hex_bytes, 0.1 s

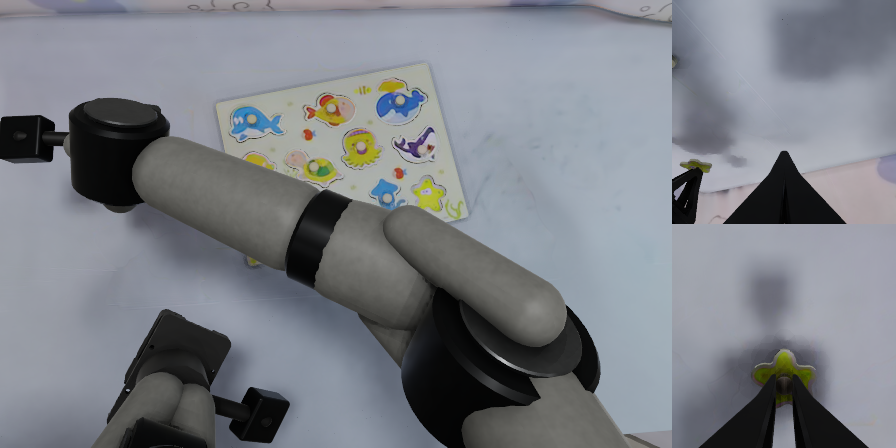R -221 565 145, -34 94 0, -2 0 100, 12. L -144 509 -63, -30 94 16, -45 1 -89, 0. Camera 620, 6 99 14, 100 -6 0

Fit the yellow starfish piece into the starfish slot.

75A7E57B882080E79FF15800800800800800800FFF
